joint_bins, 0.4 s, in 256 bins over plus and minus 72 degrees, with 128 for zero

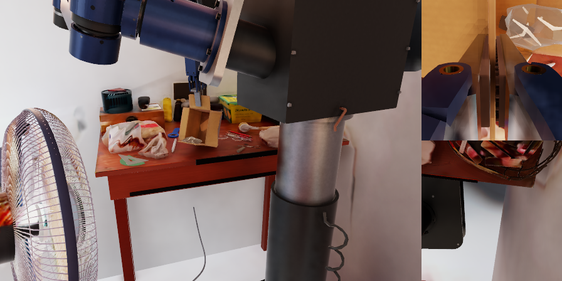R joints -158 -138 -112 84 -112 133, 333 -426 259, 2 1 -100, 0 -100 -1, 75. L joints -19 65 -86 -109 78 65, 422 86 183, 5 -7 -100, -61 79 -9, 2. Camera -552 466 405, 86 -38 -33, -40 -92 0

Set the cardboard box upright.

128 128 128 128 128 128 254 128 107 98 137 115 112 0
